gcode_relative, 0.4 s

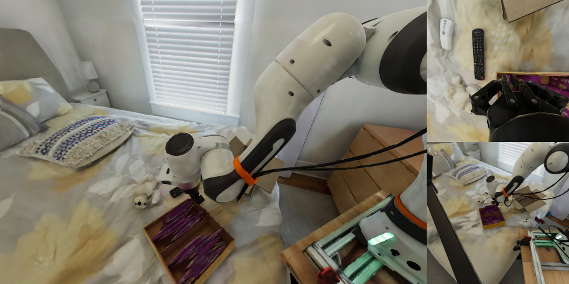R 417 506 80, 24 -14 -96, -94 -28 -20, 21. Camera 26 615 624, 74 -36 -56, -42 -91 4

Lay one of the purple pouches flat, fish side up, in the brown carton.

G91 G1 X-1.5 Y3.0 Z0.4 A0.2 B0.3 C0.1 S0.3
